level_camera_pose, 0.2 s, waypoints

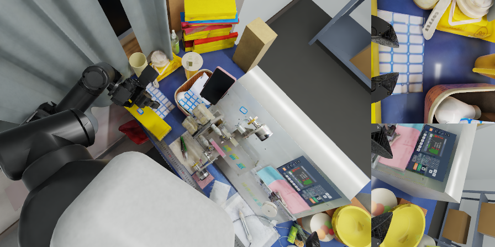R 462 636 -223, 37 58 72, 90 -2 -44, 92. L -152 799 307, 26 93 25, 70 0 -71, 46. Camera 857, 0 97 23, 100 0 0
R615659194537558572590498456092 L462700327526593525570500429046

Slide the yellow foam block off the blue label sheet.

L462702327526593526570500429045
